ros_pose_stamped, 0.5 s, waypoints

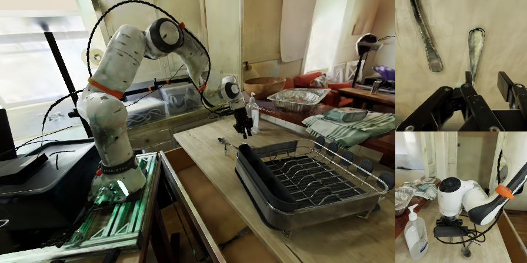R 610 248 59, 20 -31 -93, 87 49 2, 38. Camera 286 -556 514, 5 90 -43, 99 -10 -11
pose: {position: {x: 0.6096, y: 0.2483, z: 0.0590}, orientation: {x: 0.496, y: 0.848, z: -0.087, w: 0.167}}
gripper: {position: 0.0379}

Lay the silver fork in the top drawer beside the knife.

pose: {position: {x: 0.5926, y: 0.2633, z: 0.0584}, orientation: {x: 0.491, y: 0.837, z: -0.121, w: 0.207}}
gripper: {position: 0.0380}
